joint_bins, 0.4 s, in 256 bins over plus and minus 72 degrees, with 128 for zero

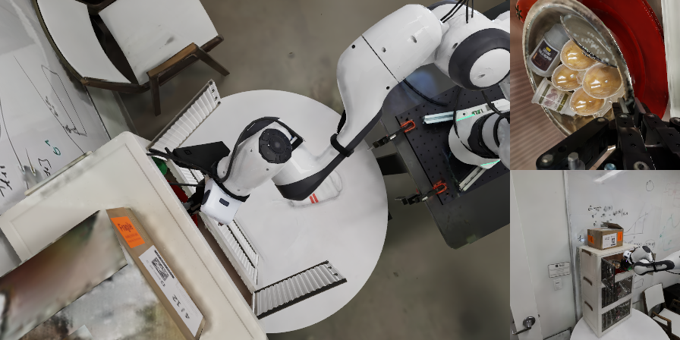R joints 112 -55 -115 -93 -60 159 -69, 804 -186 620, 73 9 -68, -68 15 -72, 9. Camera 622 -167 1602, -1 -4 -100, -89 46 -1

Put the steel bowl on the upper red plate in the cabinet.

128 128 128 128 127 128 128 0
